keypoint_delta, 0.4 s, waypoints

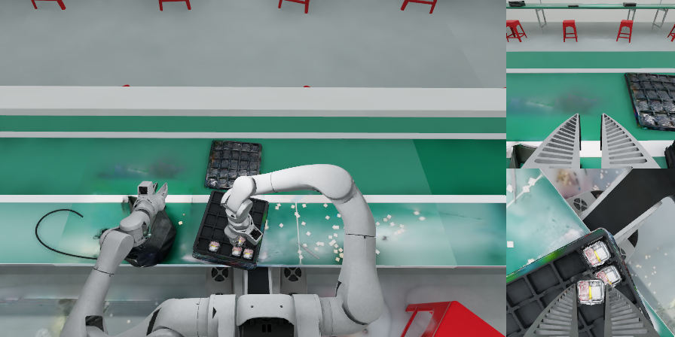R -43 1205 420, -1 100 1, -63 0 -78, 41. L -383 1146 636, 0 58 82, 100 0 0, 30. Camera 1341, 1 84 54, 100 -1 0

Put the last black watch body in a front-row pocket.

R464508486486501501518500493 L500500500504500500495500500
